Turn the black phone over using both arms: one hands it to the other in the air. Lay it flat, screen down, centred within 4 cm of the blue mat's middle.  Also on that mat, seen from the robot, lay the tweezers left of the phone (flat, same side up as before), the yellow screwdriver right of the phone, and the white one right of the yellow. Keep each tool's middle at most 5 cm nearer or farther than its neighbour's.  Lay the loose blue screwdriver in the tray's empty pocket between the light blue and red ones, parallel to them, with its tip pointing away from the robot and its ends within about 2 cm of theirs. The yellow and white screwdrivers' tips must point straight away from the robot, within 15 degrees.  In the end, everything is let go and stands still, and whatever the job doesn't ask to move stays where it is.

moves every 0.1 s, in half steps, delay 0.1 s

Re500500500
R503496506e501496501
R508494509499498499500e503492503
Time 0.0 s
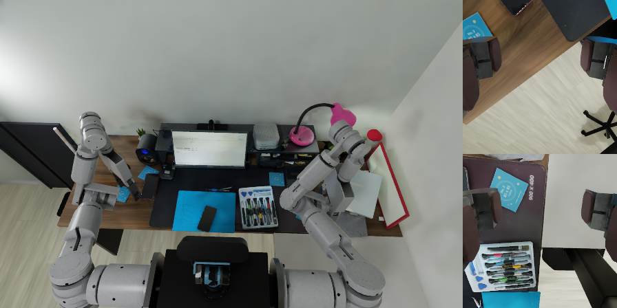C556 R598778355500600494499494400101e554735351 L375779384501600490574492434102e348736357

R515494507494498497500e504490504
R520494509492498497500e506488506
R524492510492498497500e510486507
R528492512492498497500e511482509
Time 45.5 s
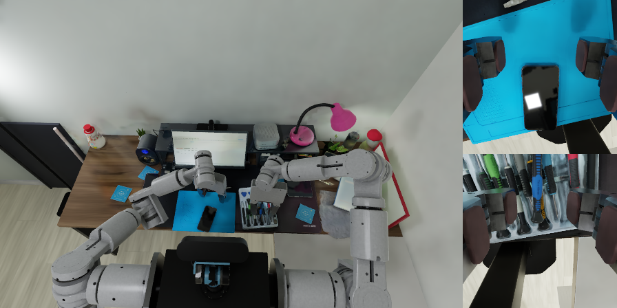C556 R535818372499600495599500484068e585654340 L471815392503600510594501467093e402747358

R497500503503502500500 L500500500500500500507
R497500503503504500500
R497500503504502499500
R497500503504502499500 L500500500500500500505
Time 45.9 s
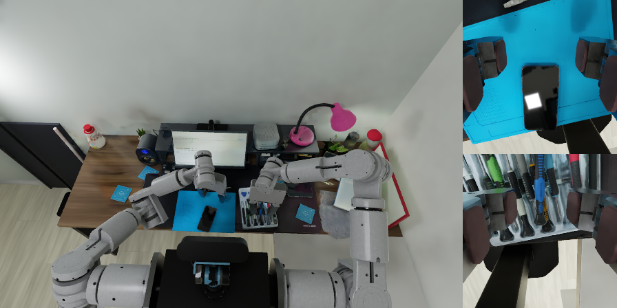C556 R534818372499600497598500482068e584653339 L471815392503600510594501467095e402747358

hold
hold
hold
hold
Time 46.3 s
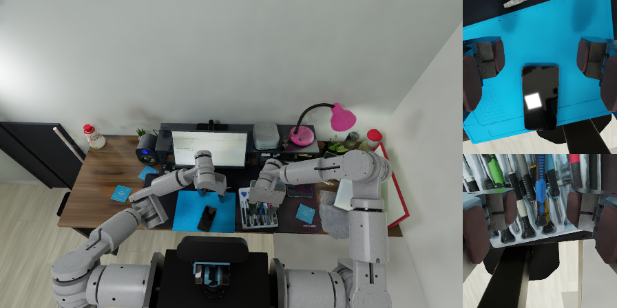C556 R534818373500600499598500481068e582652338 L471815392503600510594501467094e402747358

hold
hold
hold
hold
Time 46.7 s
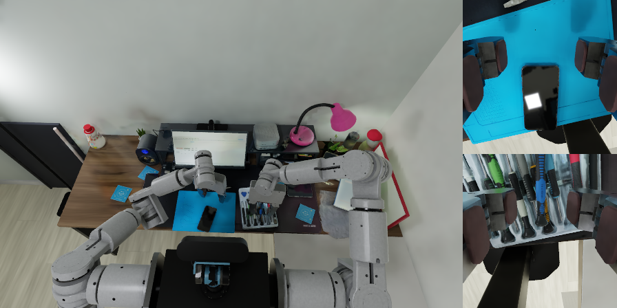C556 R534818373500600499598500481068e582652338 L471815392503600510594501467094e402747358

hold
hold
L500500500500500500505
hold
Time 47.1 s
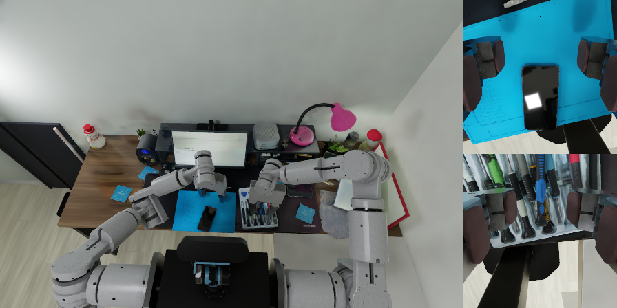C556 R534818373500600499598500481068e582652338 L471815392503600510594501467096e402747358

hold
L500500500500500500507
hold
hold
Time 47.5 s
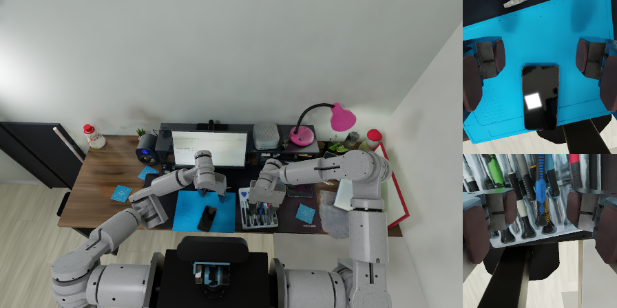C556 R534818373500600499598500481068e582652338 L471815392503600510594501467093e402747358

L500500500500500500506
hold
hold
L500500500500500500506
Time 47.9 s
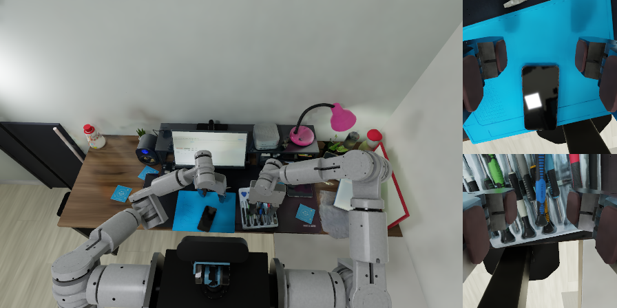C556 R534818373500600499598500481068e582652338 L471815392503600510594501467095e402747358

hold
hold
hold
hold
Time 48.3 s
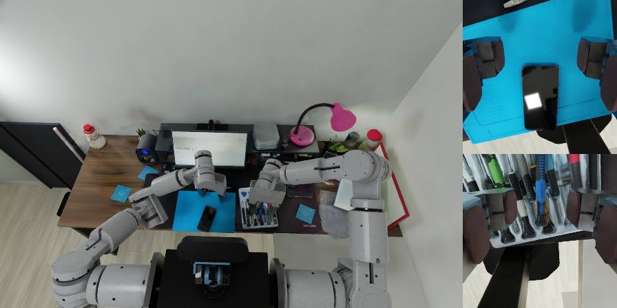C556 R534818373500600499598500481068e582652338 L471815392503600510594501467095e402747358

hold
hold
hold
hold
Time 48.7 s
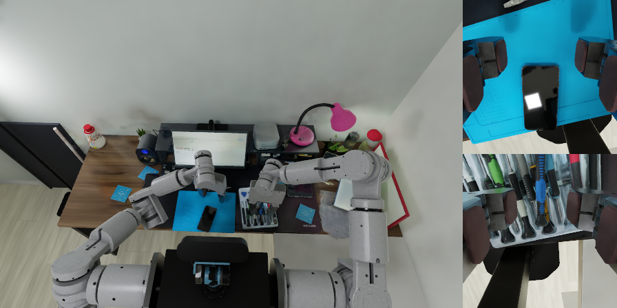C556 R534818373500600499598500481068e582652338 L471815392503600510594501467094e402747358

hold
hold
L501500501500500500505
hold
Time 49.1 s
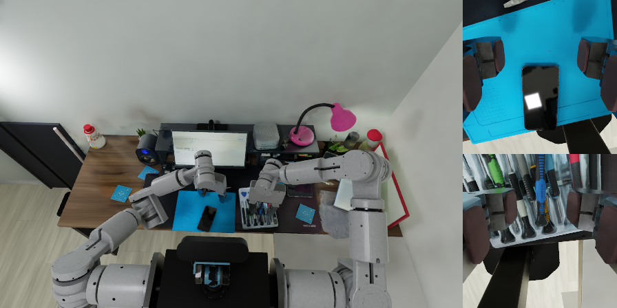C556 R534818373500600499598500481068e582652338 L471815392503600509594501467096e402747358

hold
L501500499500500500507
hold
hold
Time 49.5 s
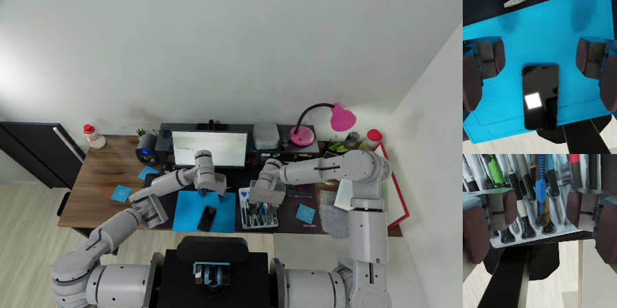C556 R534818373500600499598500481068e582652338 L471815392503600509594501467094e402747358

L500500500500500500506
hold
hold
L500500500500500500506
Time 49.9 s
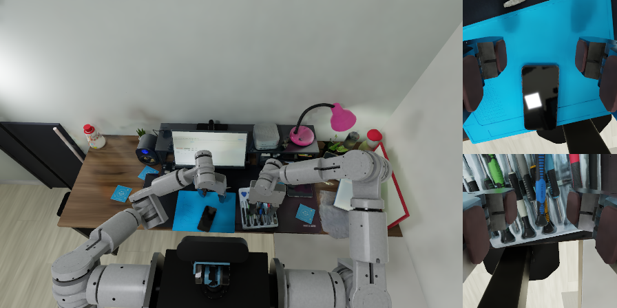C556 R534818373500600499598500481068e582652338 L471815392503600509594501467095e402747358

hold
hold
hold
hold
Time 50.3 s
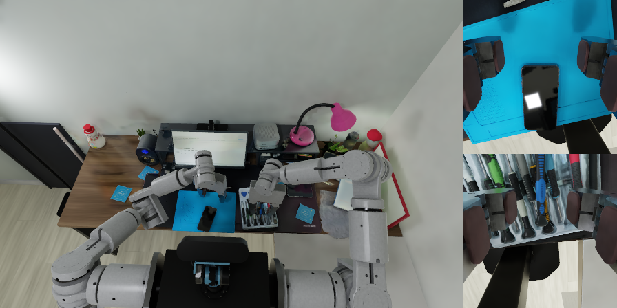C556 R534818373500600499598500481068e582652338 L471815392503600509594501467095e402747358

hold
hold
hold
hold
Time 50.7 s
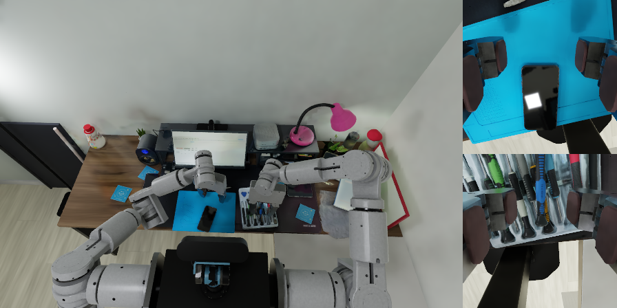C556 R534818373500600499598500481068e582652338 L471815392503600509594501467095e402747358

hold
hold
L500500500500500500505
hold
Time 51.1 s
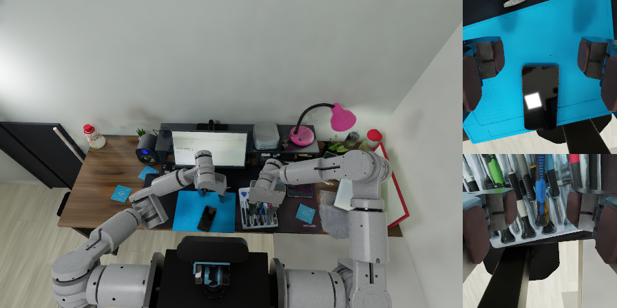C556 R534818373500600499598500481068e582652338 L471815392503600509594501467097e402747358

hold
L500500500500500500506
hold
hold
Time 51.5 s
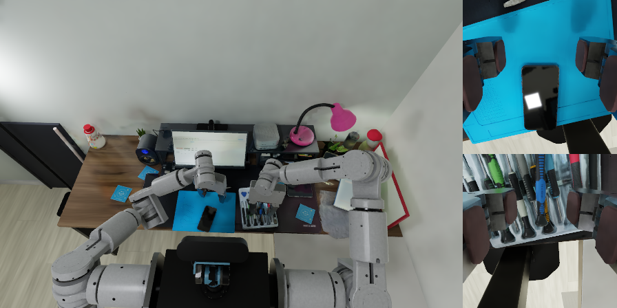C556 R534818373500600499598500481068e582652338 L471815392503600509594501467093e402747358

R500502500500500500463 L500500500500500500507
R500504500500500500463
R500504500
R500504500 L500500500500500500505
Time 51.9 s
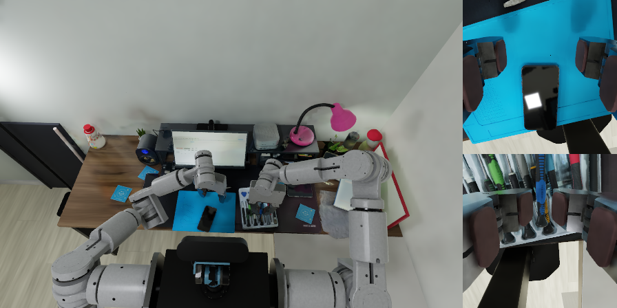C556 R534818373500600499598500481031e582652338 L471815392503600509594501467095e402747358

R499506499
R499506499500498503500
R500506500 L500500500500500500505
hold
